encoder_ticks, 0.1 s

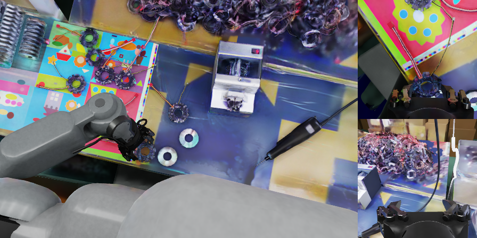R joints 84 -75 -85 116 4 -30 -78, 297 -463 269, 78 28 -57, 34 -94 0, 89. L joints 64 -41 10 -117 -141 -13 -78, 188 135 53, -13 -22 -97, 87 -50 -1, 60. Camera 108 12 1133, 18 4 -98, 23 -97 0
3001,1196,1086,3366,2099,1708,1163,89,2772,1578,2158,712,446,1903,1165,60

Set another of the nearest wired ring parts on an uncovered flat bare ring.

3001,1196,1086,3366,2099,1708,1163,89,2743,1520,2198,719,489,1870,1140,47
